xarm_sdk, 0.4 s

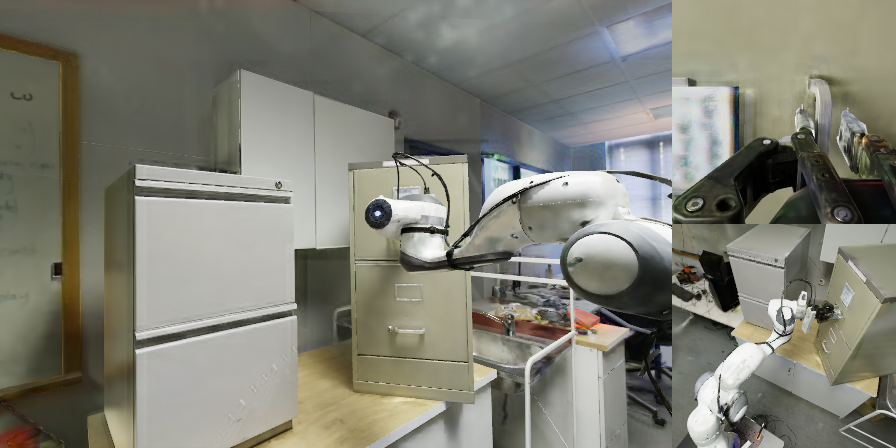R 745 -281 534, 50 -86 -14, -9 10 -99, 26. Camera 36 510 545, 82 -58 2, -58 -82 -2
arm.set_servo_cartesian([745.3, -280.6, 533.9, -97.8, -1.7, -149.6])
arm.set_gripper_position(255)

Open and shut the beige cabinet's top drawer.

arm.set_servo_cartesian([738.8, -260.2, 537.6, -97.6, -1.6, -148.5])
arm.set_gripper_position(0)
